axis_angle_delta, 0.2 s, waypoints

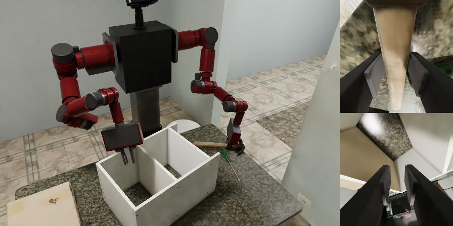R 540 -291 291, 45 1 -89, 37 91 20, 21. L 427 344 20, -5 -16 -99, 84 -55 5, 33. Camera 1285 -494 1039, -73 38 -56, 46 89 0

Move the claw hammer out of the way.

right position: 0.1 -0.1 0.1; rotation: -0.82 -0.54 -0.20 0.1; gripper: 2.0
left position: 0.1 0.0 0.0; rotation: 0.08 0.01 -1.00 0.5; gripper: 0.0
